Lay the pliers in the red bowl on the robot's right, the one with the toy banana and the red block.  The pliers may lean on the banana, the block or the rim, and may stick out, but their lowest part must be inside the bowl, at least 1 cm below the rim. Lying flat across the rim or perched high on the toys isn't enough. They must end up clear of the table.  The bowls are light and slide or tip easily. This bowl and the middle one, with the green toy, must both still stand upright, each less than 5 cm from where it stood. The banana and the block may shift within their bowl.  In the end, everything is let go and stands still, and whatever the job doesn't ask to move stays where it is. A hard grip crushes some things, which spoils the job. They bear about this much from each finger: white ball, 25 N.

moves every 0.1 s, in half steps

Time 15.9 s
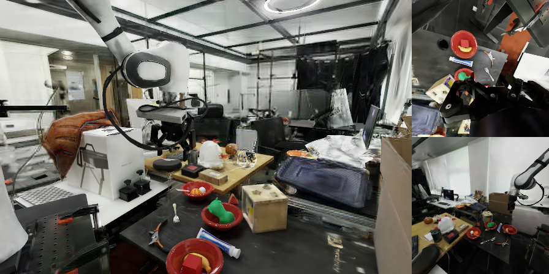C512 R468557411491599507405489531088e401416355

R449720574495436486500e607580660
R436712559495438486500e592592655
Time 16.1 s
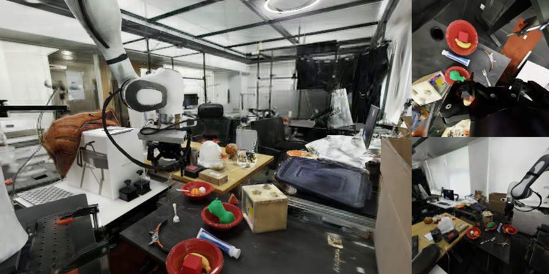C512 R465570416492600505402492519088e407420364

R426698544495440488500e575600645
R422678528497444488500e560602631
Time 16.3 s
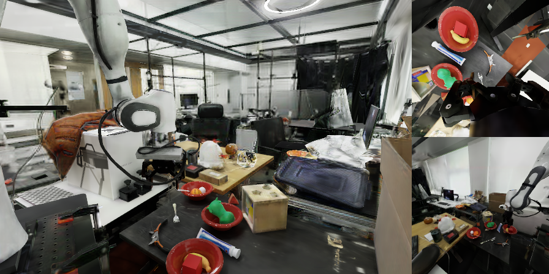C512 R457588420495600502400495500088e414428377

R425654516497450490500e546598612
R434626507499456492500e531588591
